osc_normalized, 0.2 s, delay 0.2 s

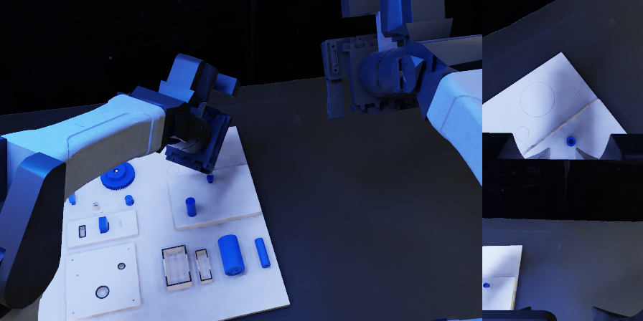R 337 -247 228, 74 2 -68, 2 -100 -1, 74. L 389 -15 71, 48 -29 -83, -54 -84 -2, 30. Camera -122 5 725, 61 -11 -78, -18 -98 0

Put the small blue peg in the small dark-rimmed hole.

[0.000, 0.000, 0.000, 0.000, 0.000, 0.000, -1.00, 0.001, -0.005, -0.034, 0.000, 0.000, 0.000, 0.20]
